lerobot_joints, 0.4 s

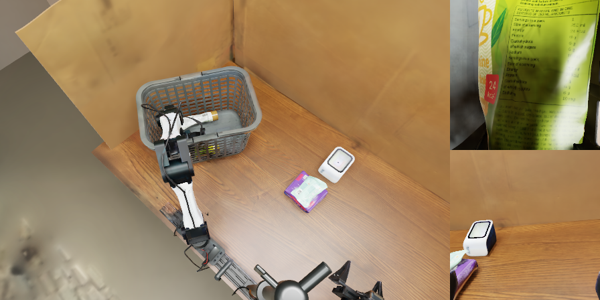R joints 5 1 0 -3 -4 11, 243 -219 200, 99 15 -2, 15 -98 -16, 101. L joints 56 119 88 -67 14 94, 232 520 60, 11 -26 -96, -62 -77 13, 40. Camera -59 40 1150, 32 31 -89, 66 -75 -2
{"right_j1.pos": 4.9, "right_j2.pos": 0.7, "right_j3.pos": 0.5, "right_j4.pos": -2.9, "right_j5.pos": -3.9, "right_j6.pos": 10.7, "right_grip.pos": 100, "left_j1.pos": 55.7, "left_j2.pos": 119.3, "left_j3.pos": 88.1, "left_j4.pos": -67.5, "left_j5.pos": 13.5, "left_j6.pos": 94.1, "left_grip.pos": 40}

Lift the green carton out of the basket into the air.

{"right_j1.pos": 4.9, "right_j2.pos": 0.7, "right_j3.pos": 0.5, "right_j4.pos": -2.9, "right_j5.pos": -3.9, "right_j6.pos": 10.7, "right_grip.pos": 99, "left_j1.pos": 55.6, "left_j2.pos": 117.0, "left_j3.pos": 98.8, "left_j4.pos": -70.3, "left_j5.pos": 13.4, "left_j6.pos": 94.1, "left_grip.pos": 39}
